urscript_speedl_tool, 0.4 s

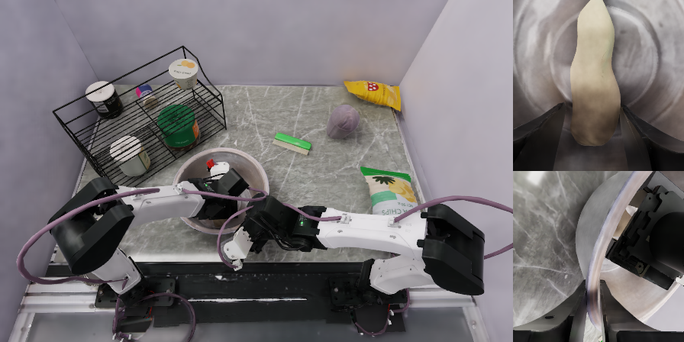R -7 760 292, -61 76 23, -54 -61 58, 15. L -96 834 351, -5 88 48, 100 2 7, 59. Camera 861, 2 86 51, 100 -2 0

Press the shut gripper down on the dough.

speedl(in_tool([0.000, 0.000, 0.000, 0.00, 0.00, 0.00]), a=5) # right
rq_move(235) # right
speedl(in_tool([0.040, 0.006, -0.074, -0.05, -0.09, 0.05]), a=5) # left
rq_move(81) # left
